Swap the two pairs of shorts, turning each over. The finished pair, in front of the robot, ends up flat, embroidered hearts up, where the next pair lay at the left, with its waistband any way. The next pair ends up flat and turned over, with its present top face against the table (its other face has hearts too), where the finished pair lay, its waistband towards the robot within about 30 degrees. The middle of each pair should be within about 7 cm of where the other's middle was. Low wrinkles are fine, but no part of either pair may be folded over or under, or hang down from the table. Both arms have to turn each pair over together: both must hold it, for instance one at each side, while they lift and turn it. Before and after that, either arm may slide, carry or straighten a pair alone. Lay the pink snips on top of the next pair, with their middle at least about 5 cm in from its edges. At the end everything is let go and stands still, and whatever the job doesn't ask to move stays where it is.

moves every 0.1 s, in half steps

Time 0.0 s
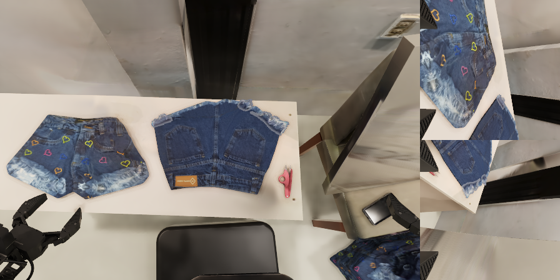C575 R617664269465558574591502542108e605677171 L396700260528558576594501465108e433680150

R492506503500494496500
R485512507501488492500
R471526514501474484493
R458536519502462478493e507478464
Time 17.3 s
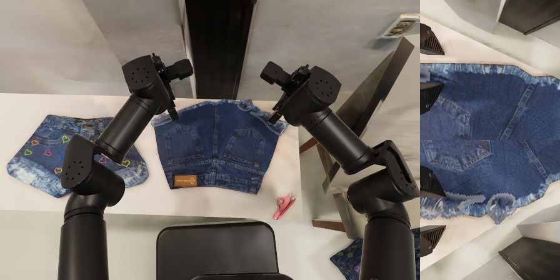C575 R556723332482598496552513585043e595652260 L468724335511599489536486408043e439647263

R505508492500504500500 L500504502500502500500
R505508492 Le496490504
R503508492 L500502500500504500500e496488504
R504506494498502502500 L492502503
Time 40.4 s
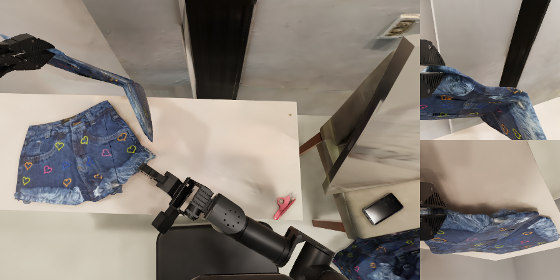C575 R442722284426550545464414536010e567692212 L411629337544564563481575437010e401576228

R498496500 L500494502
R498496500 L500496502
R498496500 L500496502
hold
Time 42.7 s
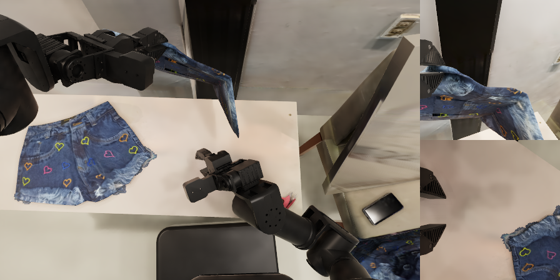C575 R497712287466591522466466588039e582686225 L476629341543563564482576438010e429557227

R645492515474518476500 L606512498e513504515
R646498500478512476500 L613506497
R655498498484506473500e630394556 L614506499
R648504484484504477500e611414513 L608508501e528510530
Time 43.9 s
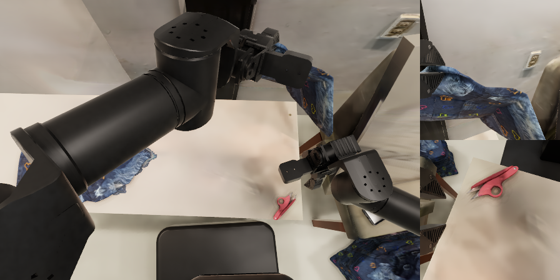C575 R580714275510598484470518594039e634642226 L537631343544563564481576438010e452564243

R557502492495504492500 L532502503e496526530
R529504492 L516500501
R512502497 L508500499
R504502498
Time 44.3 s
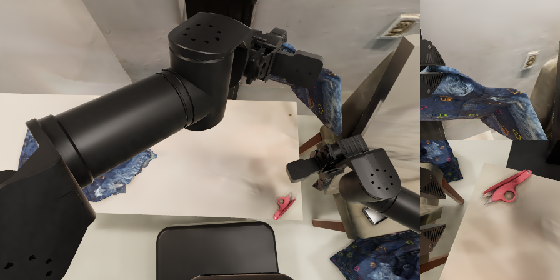C575 R585715275512598483472520594039e636639224 L541631342544563563481576438010e451567246

R504502498 L498502502
hold
R504502498
hold
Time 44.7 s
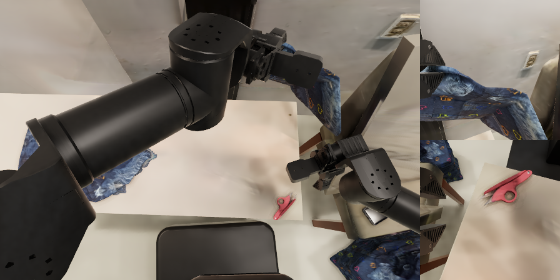C575 R585715274512598483472520594039e636639224 L540631343544563564481576438010e451567246

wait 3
L496506496
L493510489
L486520475
L481524466e453510506
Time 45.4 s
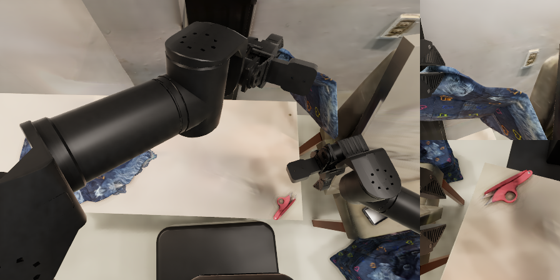C575 R585715274512598483472520594039e636639224 L538634340544563564481576438010e448566246

L473534456e441514509
L478542444
L479546440
L472542444
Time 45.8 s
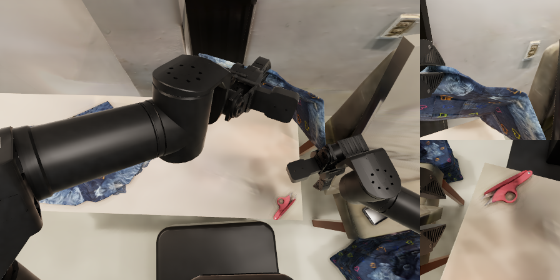C575 R585715274512598482472520594039e636639224 L532641330544563564481576438010e438568246

L472542446e456510499
L472544446e458516501
L478542444
L478542442496500502492
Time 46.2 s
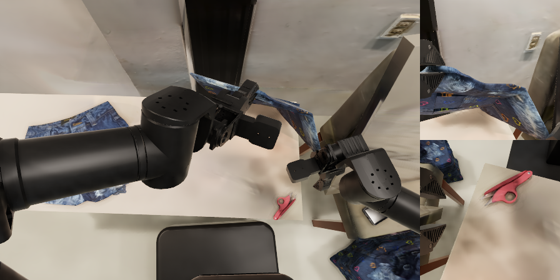C575 R585715274512598482472521594039e636639224 L526650320544563564482576438010e430570245

L474540444
L472540448
L472546444496502504492
L473548442494502504492
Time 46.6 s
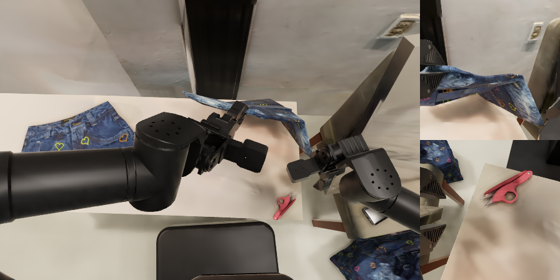C575 R585715274512598482472521594039e636639224 L521657310543565563481575436010e425570243

L474544446496502504492e474516500
L472544448e474518502
L474550446494502504492
L472554446492502503492
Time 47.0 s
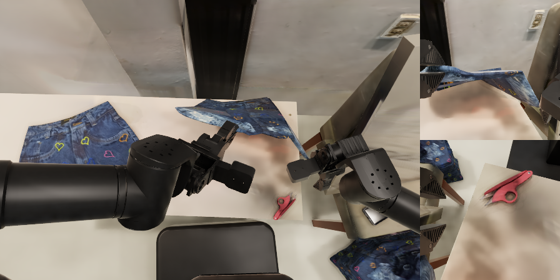C575 R585715274512598482472520594039e636639224 L515665301542567562479573435009e421573243

L470554451492500505492
L468558449492500505492
L468556451494500506492
L466558449492500505492
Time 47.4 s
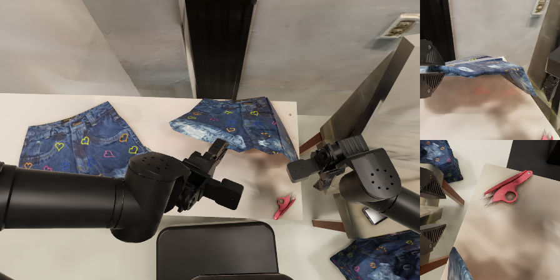C575 R585715274512598482472520594039e636639224 L509676292540570559477570432009e419575244

L466558451492500505492
L466558451491500507492
L466562451491500507492
L466564451489500507492e492532519
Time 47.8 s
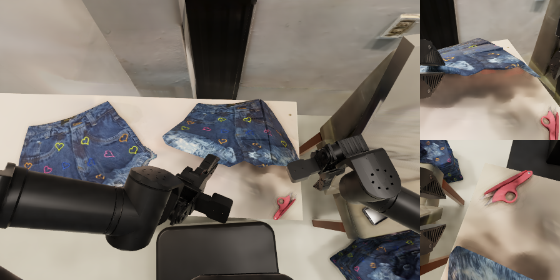C575 R585715274512598482472520594039e636639224 L503686283537574556475566429009e418579247

L464570449489500507492e492536521
L466568449490500505492
L464570447487502507492
L466570449489500507492
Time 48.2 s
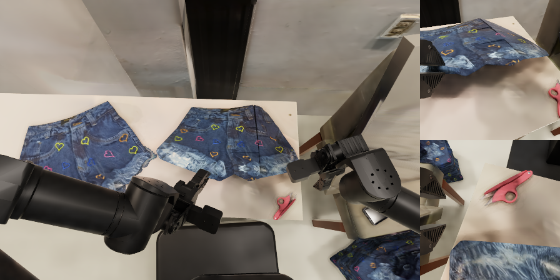C575 R585715274512598482472520594039e636639224 L497699275535579551473561425009e417586251

L466568453489500509492
L468570451487502509492
L471566460487500509492
L471566462487500509492
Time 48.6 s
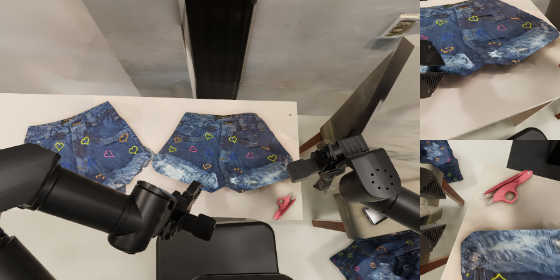C575 R585715274512598482472520594039e636639224 L491712267530584545470554421009e418593255

L474556470489500507492
L474550470489500507492
L484536479492500505492
L487526483494500506492
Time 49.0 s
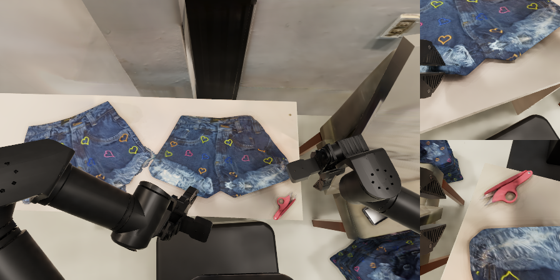C575 R585715274512598482472520594039e636639224 L488720263527587541468548418009e419597258

L493514489
L495508490
L495506492
L495506492
L496504494
L496504494
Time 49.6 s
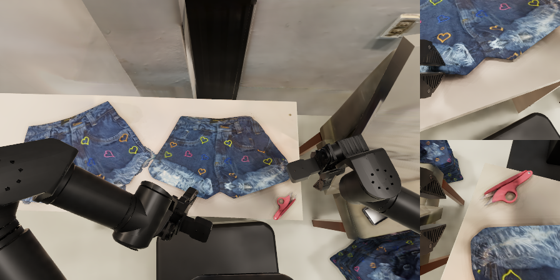C575 R585715274512598482472520594039e636639224 L488721263526588540468547418009e420598259

L496504494
L496502496
L498502498
hold
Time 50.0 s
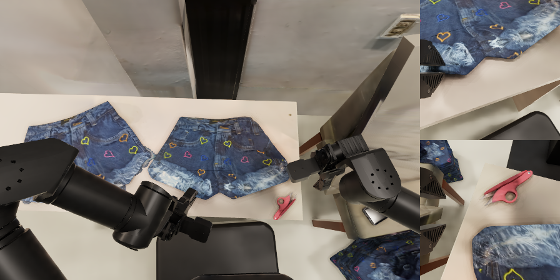C575 R585715274512598482472520594039e636639224 L487721262526588540468547418009e420598259

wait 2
R491494511502498506500 L500500498500500500507
R482488521503498514500 L498500498
R472474544506498529500 L498496496500500500514
R463464559507498539500 L496494494500500500510
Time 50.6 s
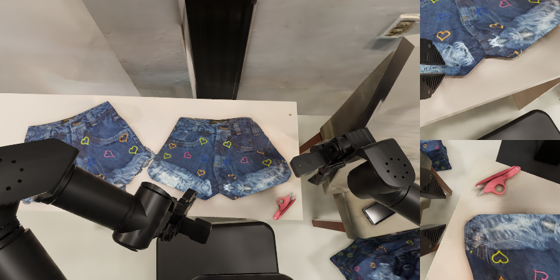C575 R579711280497599485466513593039e636637224 L487721261526588539467546418015e420597258

R454462579509500543500 L496474498500498498521
R441466588507502545500 L494458500500498498515
R427484591503510532500 L500444524494492502517
R418496594500514520500 L505438544488484503510
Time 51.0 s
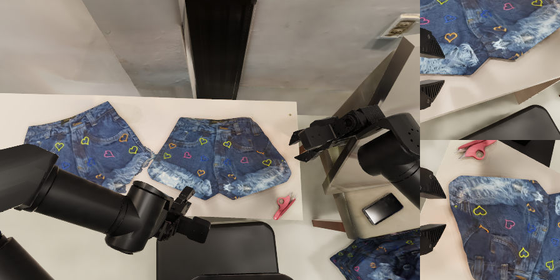C575 R566706298471595490469500595039e631643230 L485714261522591534470540413035e418591254

R403512587493518509500 L515438593484476503508
R403524589490522499500 L515448616476468504500
R395528584490522497500 L519454640476464504500
R399530584490524495500e390508596 L519462642471464506500
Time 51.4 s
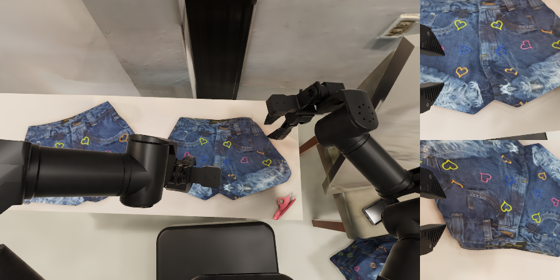C575 R547711316469595490485506599039e612653248 L486705282511598517489518402041e421585252

R414534571490520495500e399494580 L511480641472472500500
R429536563492516495500 L503496641476478494500e531550541
R453536542492512495500 L485522633477488488500e511576541
R470534524494506498500 L484538629479498480500
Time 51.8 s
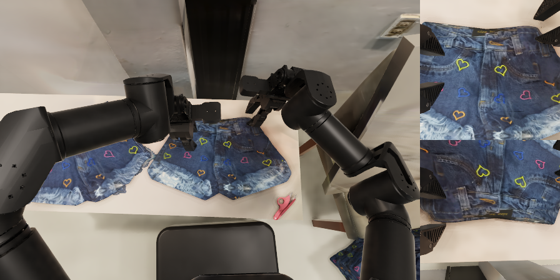C575 R534718327470595488495511599039e595653259 L487706308516599499499499400041e428594260

R489524511 L473552614483502481500
R498518502 L472560602485504481500
R500510498 L478556576489502485500
R500508496e506490504 L481554559495500490500
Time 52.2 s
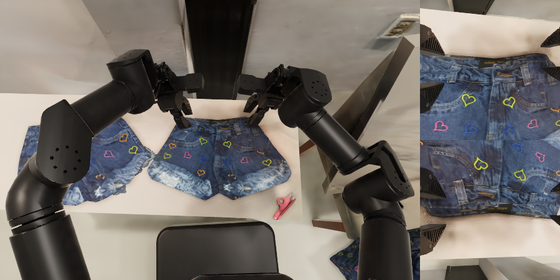C575 R533720329470595488496512599039e593653260 L482716326527595487495488401041e433614266

R500508496e508488505 L493536534498502494500
R506502500 L497526516
R504502498 L502508506e496520500
R504504498 Le492512497
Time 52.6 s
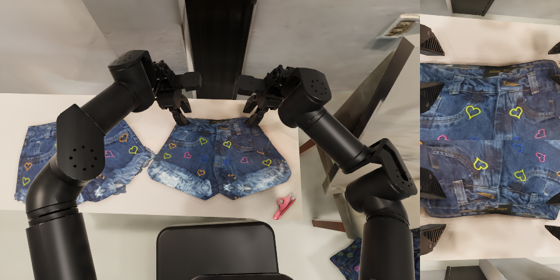C575 R533720329471595488496512599039e593652261 L481721329528595487494488401041e435622267

R502504498 L504496502
R502504498
hold
hold
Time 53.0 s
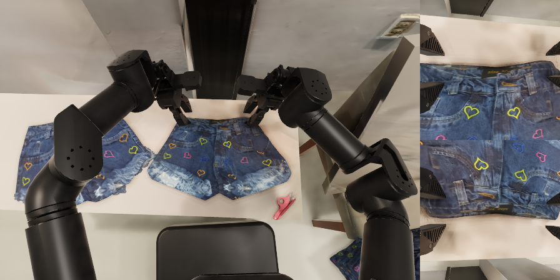C575 R533720328471595487496512599039e593652261 L481721329529595487495488401041e435622267

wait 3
R498502500 L500502500
L500504500500498500500
R496504502
R494504502500498500500 L500502500
R494504502 L500504500500496498500
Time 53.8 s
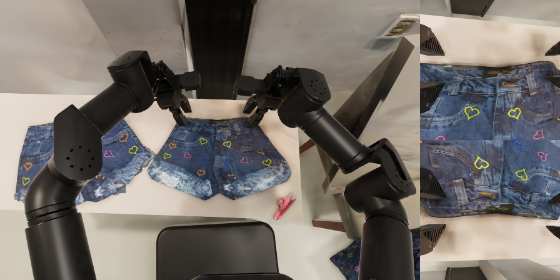C575 R533722328471595487496512599039e593652261 L481721329529595488496488401041e435623267

R494502502500498500500 L500504498
R494500504 L498504498
R494500504502498500500 L500502500
R496498504e500488506 L500502500
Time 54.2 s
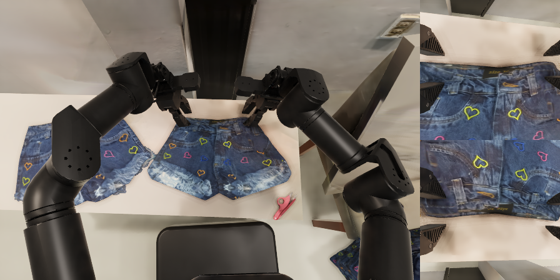C575 R532723328471595487495512599039e592652261 L481722328530595488496488401041e434623267

R498500504e502486506 L500504502
R502500506 L500506502
R502500504 L500506502
R500500502 L502504500
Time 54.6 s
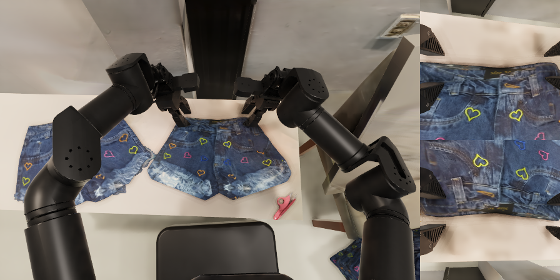C575 R532723329471595487495512599039e592651262 L481723328530595488497488401041e434624267

Le494512498
R498502502 L502502502e494512498
R498504502 L506504498
R498504500 L502504500
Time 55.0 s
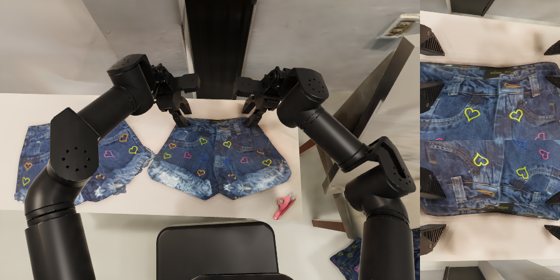C575 R532723329471595487495512599040e592651262 L481724328530595488497488401041e433625267

R498506500 L500504502
R498508500 L500506502
R498508498 L500508502
R500500500 L500500500
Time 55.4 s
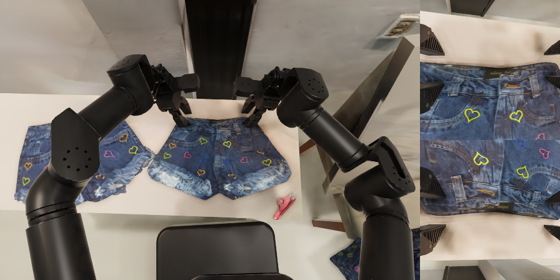C575 R532724329471595488494511599040e592651262 L481724328530595488497488401042e433626267

L500500500
hold
hold
R500496500 L500498502
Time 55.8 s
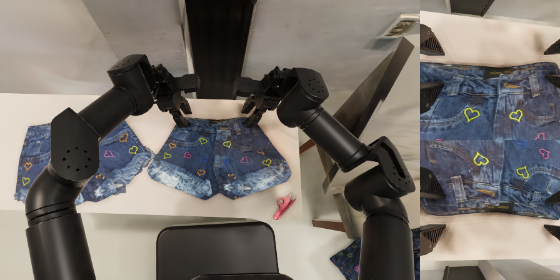C575 R532724329471595487494512599040e592651262 L481724328530595488497488401042e433625267

R500492500 L500494502
R500494502500500500460 L498494502500500500460
R500494502502500500460 L500494500500500500460
R500498504502500500470 L500498502500500500469
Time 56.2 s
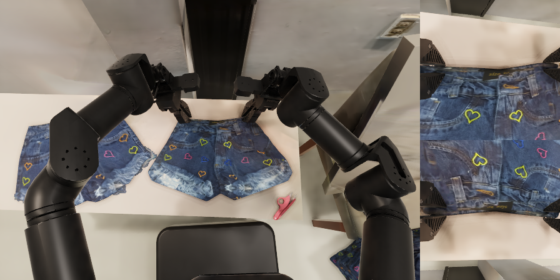C575 R532723329471595487494512599012e592650262 L481723328530595488497488401011e433625267

R500500502500500500489 L500500500500500500489
R500500502500500500489 L498500500500500500491
R500498500502500500489 L498500500500500500491
L498500500500500500491
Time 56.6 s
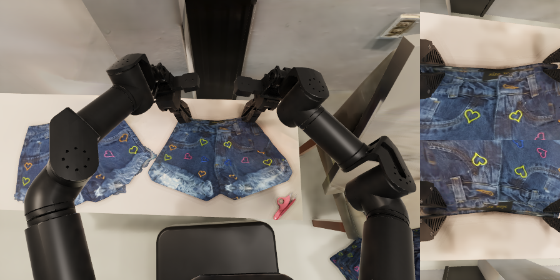C575 R532723329471595488494511599012e593650262 L481723328530595488497488401010e433625267

hold
hold
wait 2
R500488500506500500490 L500486500506500500491
R500474500512502501490 L500474502514498499491
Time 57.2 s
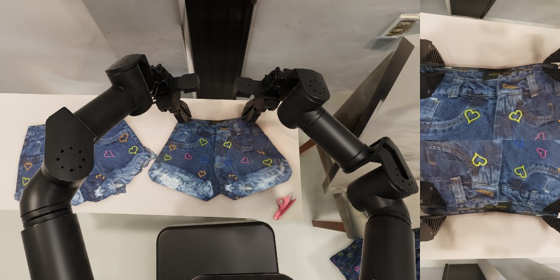C575 R532721329470595491495508600012e595650261 L481722329530595491497492400010e430622266

R500444502524502502490 L500442504524498498491
R500422502532502505490 L500420506532498497491
R499398508540502505490 L501392512541500495491
R499386510544502505490 L503380512543502493491
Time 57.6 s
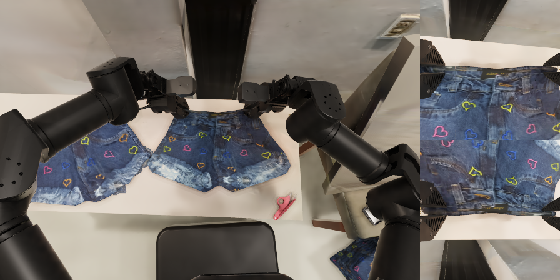C575 R531704331468594515497483599011e605649256 L480705331533593515499517401010e416609259

R499380516542500505490 L502374520541504493491
R498382520538500507490e527496482 L504374526539504493492
R498382530536500507490e515494491 L505374535537502495492e457470458
R497384532532500505490 L505376537535502495492e467478465
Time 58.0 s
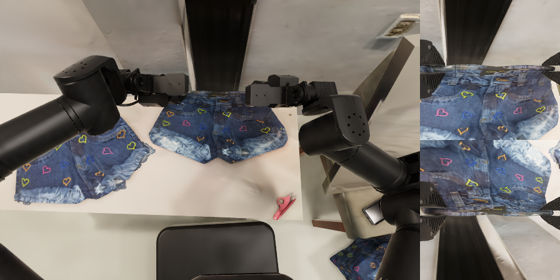C575 R531681336465585539498458591011e611647253 L480681336536585539498542409009e405600250

R501384540530500504490 L508378545533502493492
R498378548532498505490 L506378551531502494492
R500382554530498502491 L507376559531504494492
R499384558530498502491 L505378565531502494492
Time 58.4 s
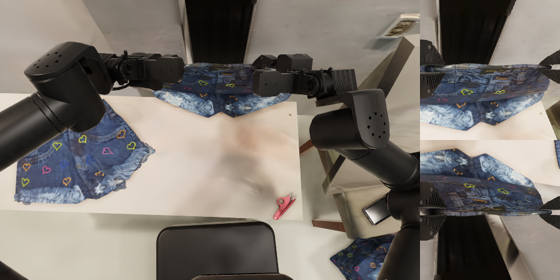C575 R532658346463574556498440580010e611642255 L480659346540574554497560420009e403596246

R498398556526498504491e485488517 L503394560526502496492
R498414550522498504491e483492515 L504408556524502496492
R497442536514498501491 L503432542518500497492
R498460526510500501491 L506448531512500497492
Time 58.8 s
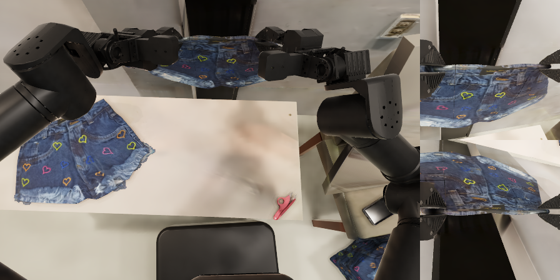C575 R532644355461566565498429571009e609640257 L480645355541566563497570429009e404594246

R497478514 L507468517508500499492
R496490504 L505480508
R498494500 L504486504
R498494500 L504486504
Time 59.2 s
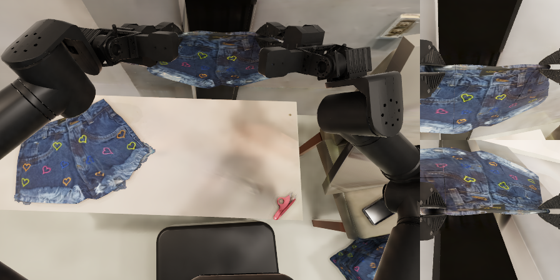C575 R532642356461565566499428570009e609640258 L480643357541565564497571430009e404593246

R498494500 L504486504
R498494500 L506488502
R498496500 L504490502
L504494500
L504496500
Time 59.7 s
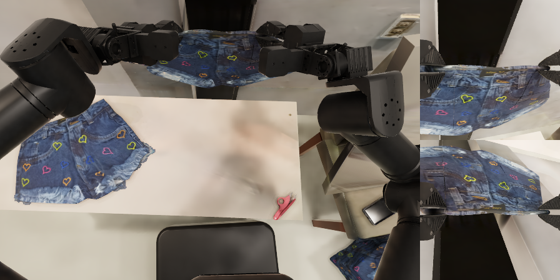C575 R532642356461564566499428570009e609640258 L480642357541564565497572431009e404593246

L502496500
hold
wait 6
R498512498 L502512498
R498524498502498500492 L502522498
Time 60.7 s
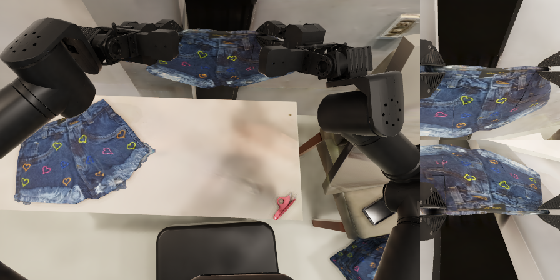C575 R532642357461564567499428569009e609640257 L480642357541563565498572431009e404594246

R498554494504498500491 L500552496502500500492
R499574492 L500574494504502500492
R497594482504498498492 L501594482504502500492
R500598478508500499491 L502598476506502500492
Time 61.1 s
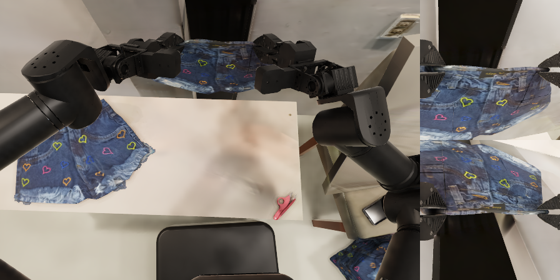C575 R532655356461560570500424565009e612647251 L480655357542559569498576435009e401598246

R500594454506498498491 L502592454506502500492
R499580438506498496491 L501578438508500501492
R498560420508500497491e531540436 L502558418510502501492
R499550406510500499492e534536428 L502548402510502501492
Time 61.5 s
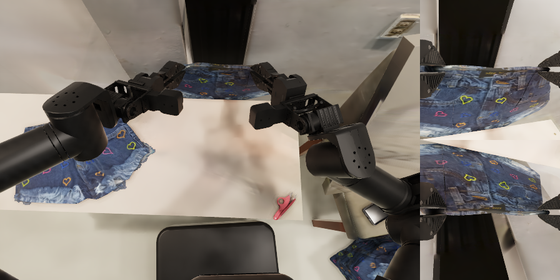C575 R531667343461555574499419559009e618655241 L480668344541554574499581442009e395604241

R498546398510498501492 L500542398508502501492
R500546398508500499491 L504544394508502501492
R498550400508500499491 L504548398508502501492
R498556400506498498491 L502554396506502500492
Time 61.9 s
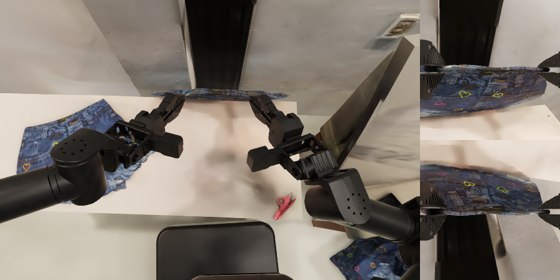C575 R531674324462548579499414552009e624658227 L480674325541547578499586449009e387609232

R498562398502498498491 L502560398e473544464
R498562400502500498491e517512431 L502566398500502502492e477546466
R498566402e513514431 L502568400
R498572402 L502570400
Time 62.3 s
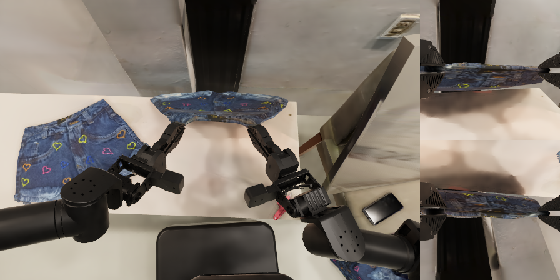C575 R531685306462545581499413549009e628660215 L479684307541545579498588452009e383616226

R497572406 L502572402
R497572406 L502574402
R497574407492500501491 L502578402492500499492
R499576410492500501491 L502580404490500499492
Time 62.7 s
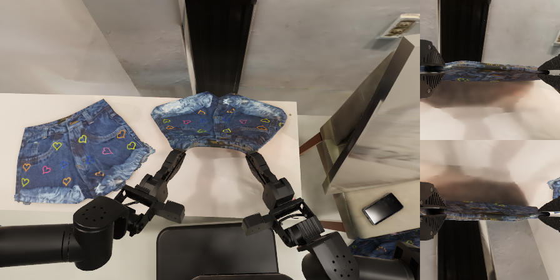C575 R530697289462546580500413550010e629661204 L479697291541545579499587451009e382623223

R499574416490500501491e501504440 L501580410488500499492
R498578420486498499491e498504444 L503580414484502501492
R500570430484500501491 L502576424480502500492
R499566436482500501491 L504570430480502500492
